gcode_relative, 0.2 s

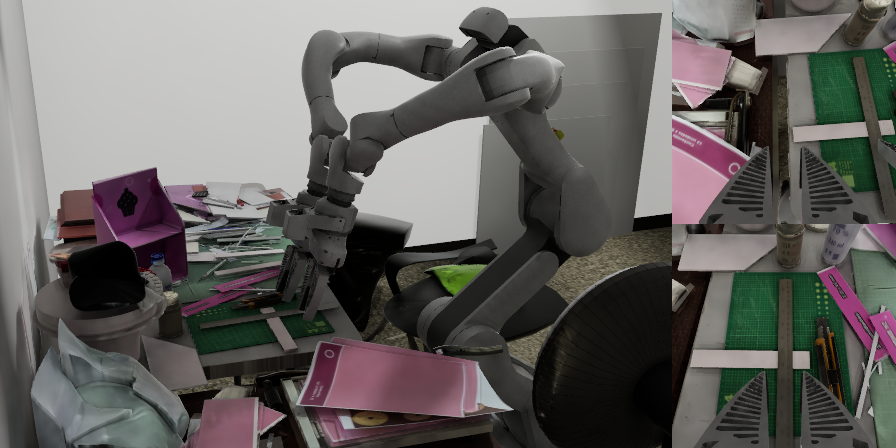R 522 26 67, 34 1 -94, 0 -100 -1, 44. L 527 210 107, 29 -2 -96, -8 -100 0, 38. Camera 973 1628 836, -32 -88 -34, -94 34 0

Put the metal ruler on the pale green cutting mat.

T1 G91 G1 X-0.4 Y-0.3 Z-0.3 A-0.1 B-0.1 C0.1 S44.4
T2 G91 G1 X0.0 Y0.0 Z0.0 A0.0 B0.0 C0.0 S38.6
